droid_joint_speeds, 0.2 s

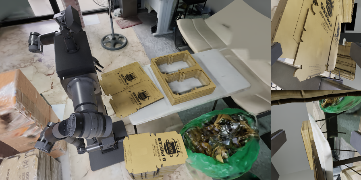R joints 54 -111 -66 -56 144 68 -74, 142 -270 10, 99 3 -16, -16 15 -98, 80. L joints -18 -69 72 -122 -117 39 28, 130 412 97, 66 -59 -47, 28 -39 88, 79. Camera 88 -731 1238, 19 57 -80, 95 -32 0

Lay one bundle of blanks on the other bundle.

[0.00, 0.00, 0.00, 0.00, 0.00, 0.00, 0.00, 0.00, 0.14, -0.02, -0.12, -0.02, 0.08, 0.15, 0.02, 0.00]
